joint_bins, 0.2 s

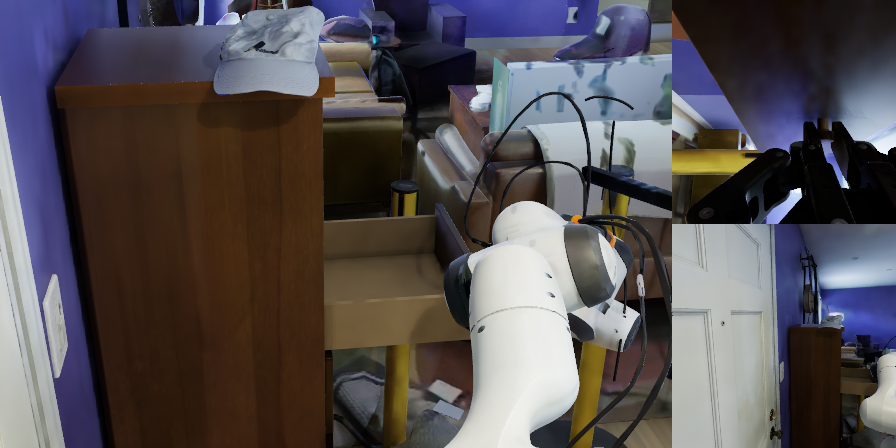R joints -84 63 -27 -77 128 95 -43, 836 42 -56, 61 79 -1, -1 2 100, 16. Camera -639 126 749, 89 11 -44, 12 -99 0

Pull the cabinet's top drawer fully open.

128 128 128 129 128 127 128 12
